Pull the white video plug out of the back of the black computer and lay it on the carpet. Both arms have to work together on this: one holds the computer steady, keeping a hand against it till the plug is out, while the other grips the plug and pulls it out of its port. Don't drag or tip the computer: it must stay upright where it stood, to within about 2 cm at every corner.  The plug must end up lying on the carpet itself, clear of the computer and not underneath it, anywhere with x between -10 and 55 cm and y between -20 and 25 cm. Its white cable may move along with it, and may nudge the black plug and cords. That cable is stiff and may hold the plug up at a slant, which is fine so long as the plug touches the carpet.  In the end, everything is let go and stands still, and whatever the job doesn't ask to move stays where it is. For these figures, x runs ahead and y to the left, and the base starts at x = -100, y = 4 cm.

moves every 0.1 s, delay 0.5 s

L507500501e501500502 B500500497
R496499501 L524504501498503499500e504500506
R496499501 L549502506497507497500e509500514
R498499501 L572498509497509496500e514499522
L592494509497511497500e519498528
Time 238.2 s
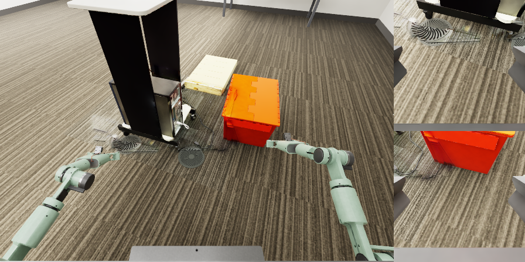C547 R601685408498567574600501503077e609641269 L386696396500566575600501499078e382642256 E500547

L607490505496514498500e523496533
L617485500497516499500e526493537
L624480493497518500500e530490540
L620477484498519503500e533487541
L617473477499519506500e535483542
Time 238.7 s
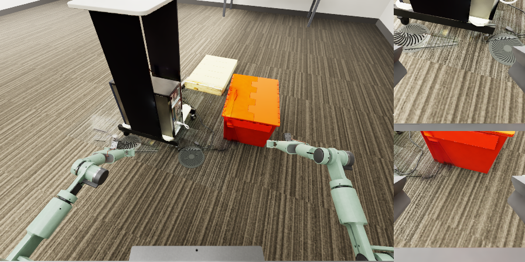C547 R601685408498567574600501503077e609641269 L411693401511567574599497488078e387641263 E500547

L607474471501518508500e537479541
L593475469503517510500e537476538
L580476467505516513500e538473536
L566477469507513515500e538471532
L552479473509511515500e537470527
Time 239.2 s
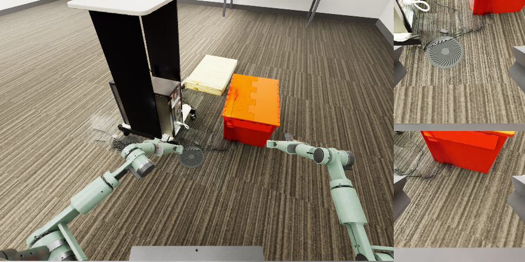C547 R601685408498567574600501503077e609641269 L476681399533570564590498456078e402636284 E500547

L539481479510509514500e532471522
L529483484511507514500e530472518
L520484490511505512500e526475513
L514486494510504511500e523478511
L508488498509502509500e518482507
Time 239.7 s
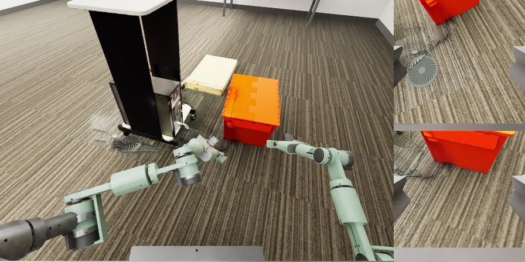C547 R601685408498567574600501503077e609641269 L522667382535572560571521433078e421622303 E500547

L503491500507501506500e512487504
L500496500503500504500e507493502
Le503498500
L497502500
L497503500
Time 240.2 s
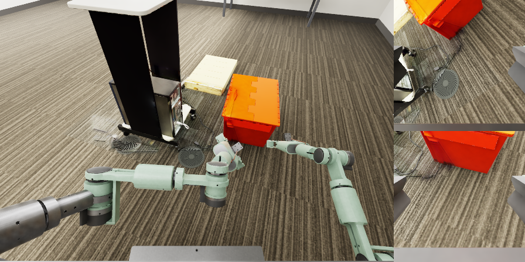C547 R601685408498567574600501503077e609641269 L536658375528566570555549432078e435609311 E500547

L497503501
L496503501
L496503500
L498502500
hold
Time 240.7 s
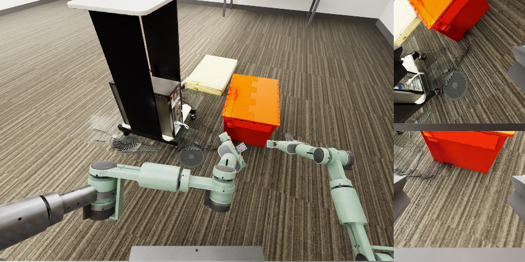C547 R601685408498567574600501503077e609641269 L537655375525563573552554435078e439606313 E500547

R498501499e500500499
R492505497499497500500e500500499
R485510495498494500500e500500498
R478515493498492500500e500500498
R472519490497489500500e500501496
R467521487497487501500e500501496
R464523484497486502500e501501495
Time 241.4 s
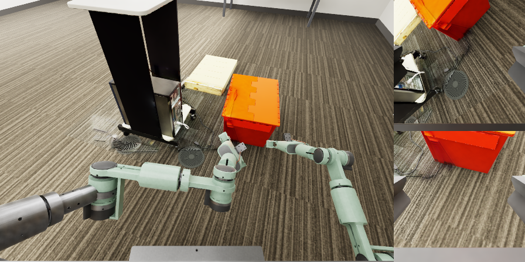C547 R600685408497567574600500504077e609641268 L537655375525563573553555435078e439606313 E500547

R461525480497484502500e501501494
R459524478498484502500e501501494
R459524476499484503500e501501493
R459524474500483503500e501501493
R461523473500484503500e501501493
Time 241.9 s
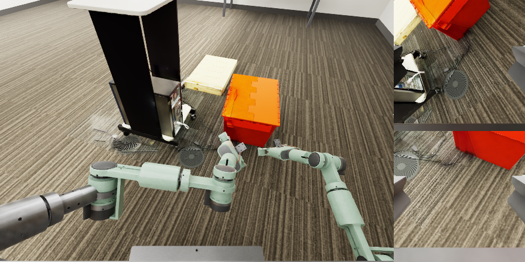C547 R586694403483570569597501524077e609641267 L537655375525564573553555435078e439606313 E500547

R464521473501485504500e501501494
R467519473502486504500e501501493
R470517473502488505500e501501493
R474516474503489504500e501501493
R479516476503490504500e501501493
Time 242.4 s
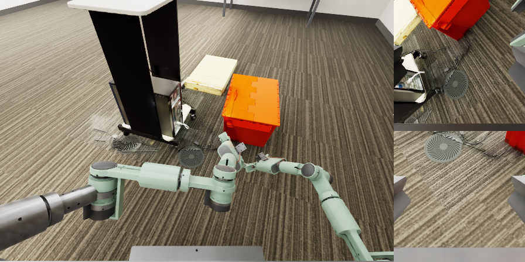C547 R565707390459571558584504553077e610642264 L537655375525564573553555435078e439606313 E500547

R482516476503492504500e501501494
R486514479504494503500e501501493
R490513481504494502500e501500494
R493513483503495502500e501500496
R496512486503497501500e500500496
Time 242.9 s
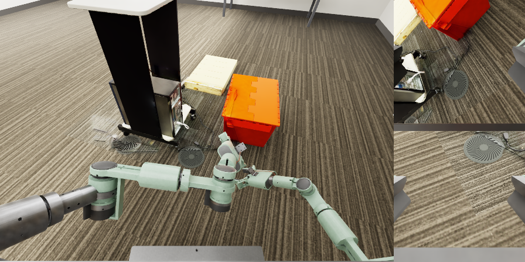C547 R548718376441565549567506574077e611642261 L537655375525564573553555435078e439606313 E500547

R498512487503498501500e500500496
R499510490502498501500e501500497
R500508492502499500500e501500498
R500506494e500500497
R500503496e500500499
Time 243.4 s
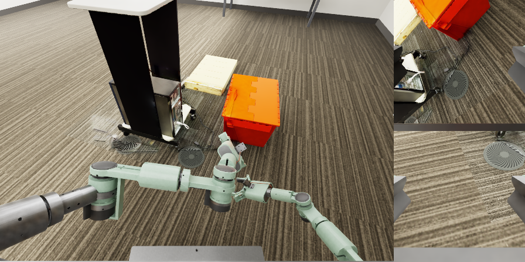C547 R542725365433558546558503582077e611642258 L537655375525564573553555435078e439606313 E500547

Re500500501
hold
hold
hold
hold
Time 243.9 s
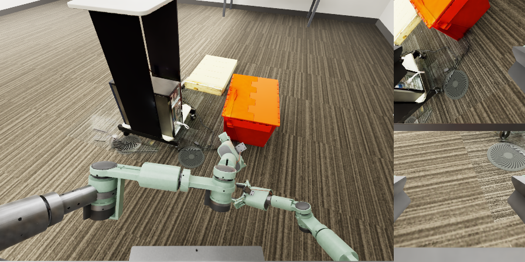C547 R542729361432556546556500583077e612642256 L537655375525564573553555435078e439606313 E500547

B505500501
B510501503
B515501504
B518501505
B519502505
B519502504
B519502505
B520502505
B520503505
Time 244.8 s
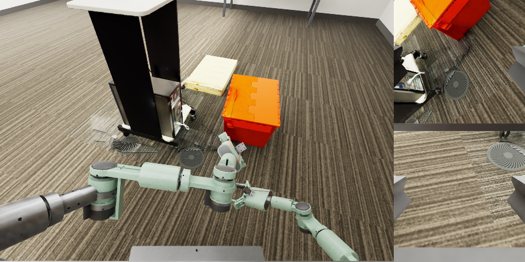C547 R542730360432557546556500583077e612642256 L537655375525564573553555435078e439606312 E500547

B520503505
B520503505
B520503505
B520503506
B520503506
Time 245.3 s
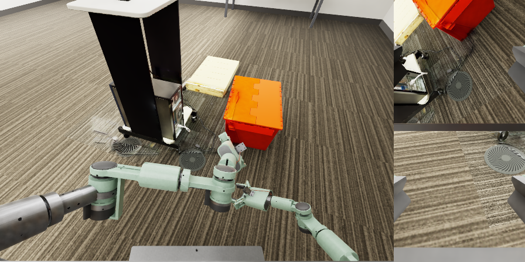C547 R542730360432557546556500583077e612642256 L537655375525564573553555435078e439606313 E500547

B520503505
B520503505
B519503505
B519503505
B519503506
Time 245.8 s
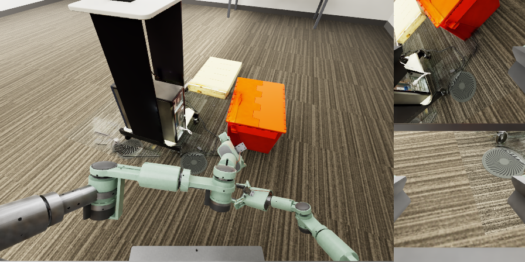C547 R542730360432557546556500583077e612642256 L537655375525564573553555435078e439606313 E500547

B520503506
B520503505
B520503505
B520503505
B520503505
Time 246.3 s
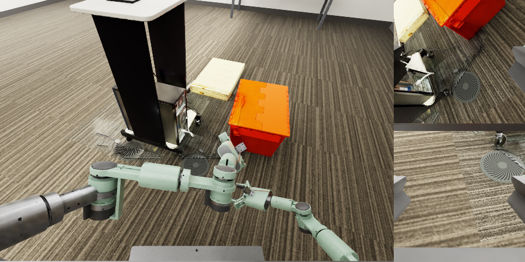C547 R542730360432557546556500583077e612642256 L537656375525564573553555435078e439606313 E500547

B520503505
B520503506
B520503506
B520503505
B520503505
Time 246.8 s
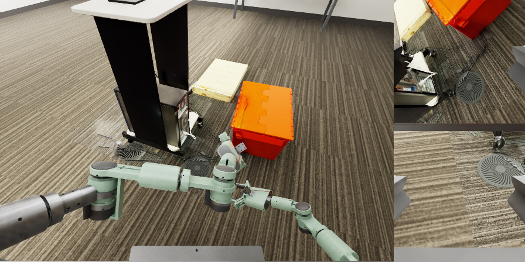C547 R542730360432557546556500583077e612642256 L537656375525564573553555435078e439606313 E500547

B520503505
B520503505
B519503506
B519503506
B519503506
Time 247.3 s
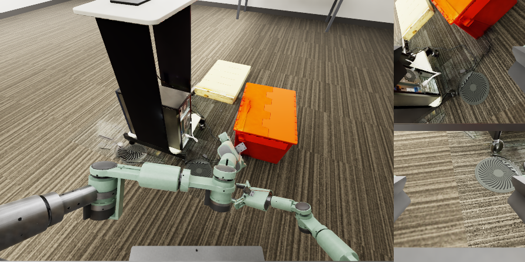C547 R542730360432557546556500583077e612642256 L537656375525564573553555435078e439606313 E500547

B520503505
B520503505
B520503505
B520503505
B520503505
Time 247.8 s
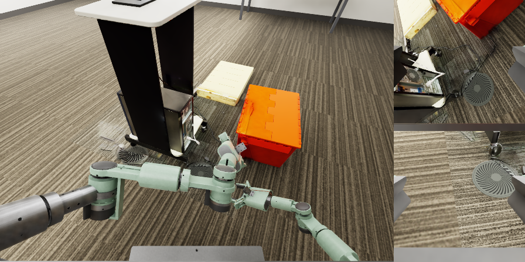C547 R542730360432557546556500583077e612642256 L537656375525564573553555435078e439606313 E500547

B520503505
B520503505
B520503506
B520503506
B520503505
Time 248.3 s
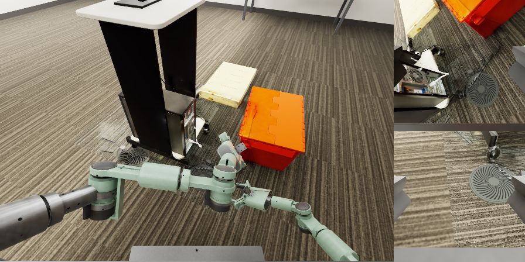C547 R542730360432557546556500583077e612642256 L537656375525564573553555435078e439606313 E500547

B520503505
B520503505
B520503505
B520503506
B520503506
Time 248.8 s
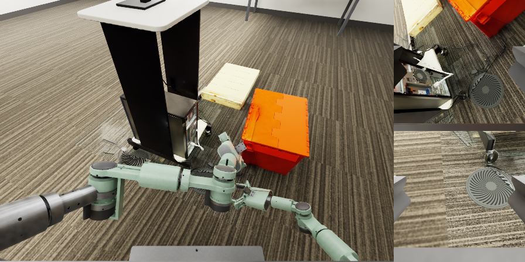C547 R542730360432557546556500583077e612642256 L537656375525564573553555435078e439606313 E500547

B520503505
B520503505
B520502505
B520502505
B520502506
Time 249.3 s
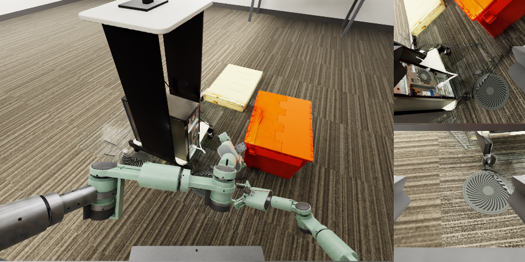C547 R542730360432557546556500583077e612642256 L537656375525564573553555435078e439606313 E500547

B519503506
B519503505
B519503505
B520503505
B520503505
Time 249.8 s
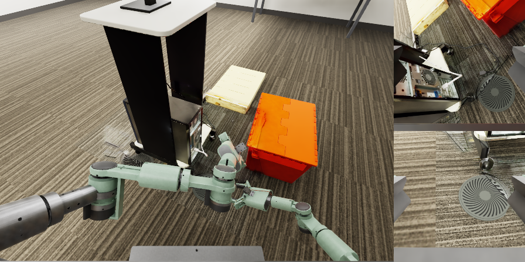C547 R542730360432557546556500583077e612642256 L537656375525564573553555435078e439606313 E500547

B520503505
B520503505
B520503506
B520503506
B520503506
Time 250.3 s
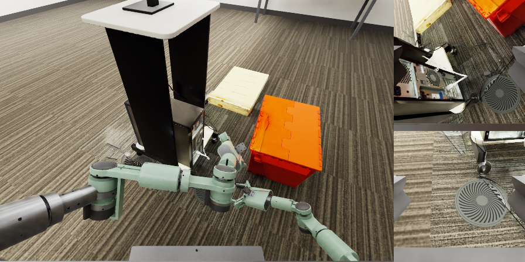C547 R542730360432557546556500583077e612642256 L537656375525564573553555435078e439606313 E500547

B520503505
B520503505
B520503505
B520503505
B520503505
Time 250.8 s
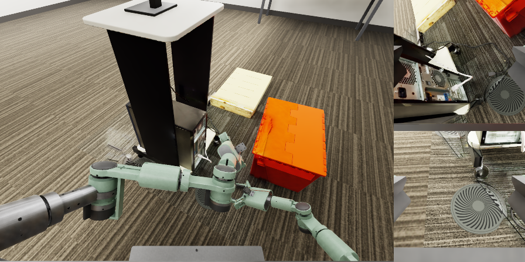C547 R542730360432557546556500583077e612642256 L537656375525564573553555435078e439606313 E500547

B520503505
B520503505
B520502506
B520502506
B520502505
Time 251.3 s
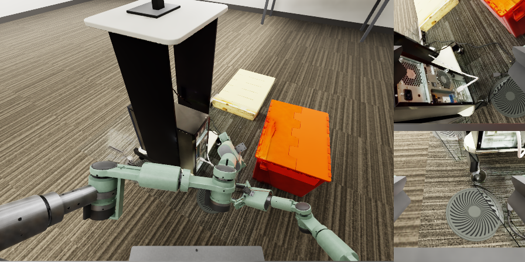C547 R542730360432557546556500583077e612642256 L537656375525564573553555435078e439606313 E500547

B520503505
B520503505
B520503505
B520503505
B520503506
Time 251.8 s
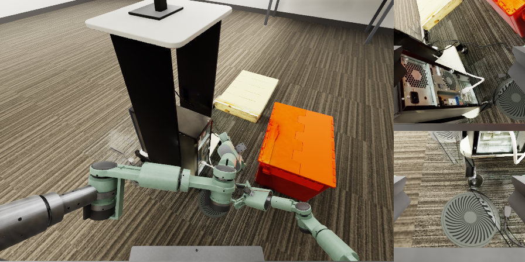C547 R542730360432557546556500583077e612642256 L537656375525564573553555435078e439606313 E500547

B520503506
B520503506
B520503505
B520503505
B520503505
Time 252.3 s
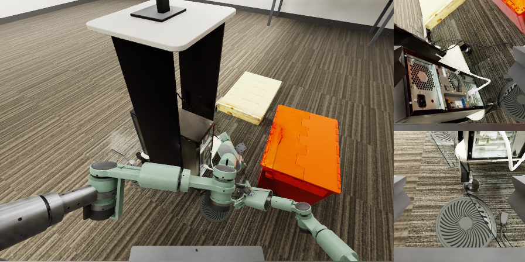C547 R542730360432557546556500583077e612642256 L537656375525564573553555435078e439606313 E500547

B520503505
B520503505
B520502505
B520502506
B520502506
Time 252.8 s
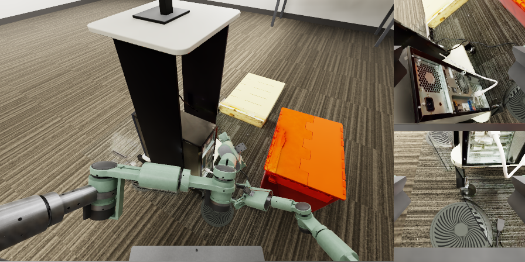C547 R542730360432557546556500583077e612642256 L537656375525564573553555435078e439606313 E500547

B520503505
B520503505
B520503505
B520503505
B520503505
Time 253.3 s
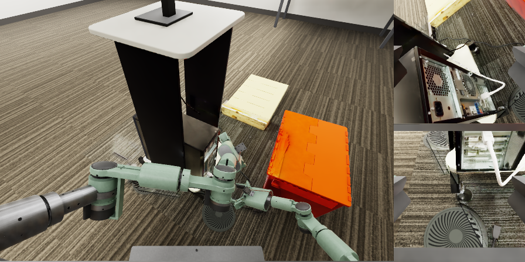C547 R542730360432557546556500583077e612642256 L537656375525564573553555435078e439606313 E500547

B520503505
B520503506
B520503506
B520503505
B520502505
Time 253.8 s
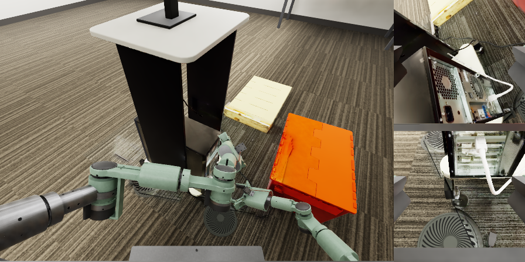C547 R542730360432557546556500583077e612642256 L537656375525564573553555435078e439606313 E500547

B520502505
B520502506
B520503506
B520503505
B520503505
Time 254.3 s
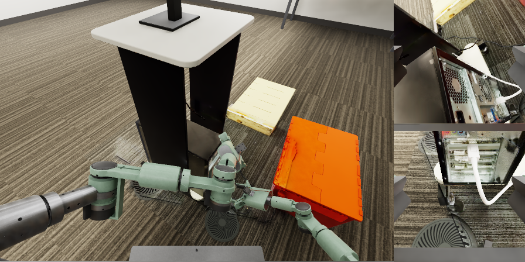C547 R542730360432557546556500583077e612642256 L537656375525564573553555435078e439606313 E500547

B520503505
B520503505
B520503506
B516502504
B511502503
